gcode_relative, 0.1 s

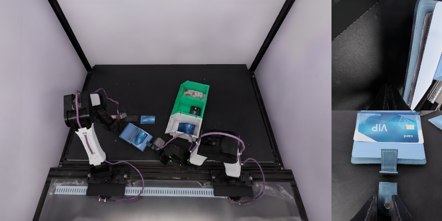R 142 70 17, 43 74 -52, 87 -50 0, 13. L 236 277 12, -36 -57 -74, -36 -65 67, 0. Camera -182 -3 965, 51 3 -86, 2 -100 -2

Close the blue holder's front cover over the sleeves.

T1 G91 G1 X0.0 Y0.0 Z0.0 A0.0 B0.0 C0.0 S13.6
T2 G91 G1 X-1.1 Y-2.8 Z4.0 A0.2 B0.1 C-0.3 S0.0
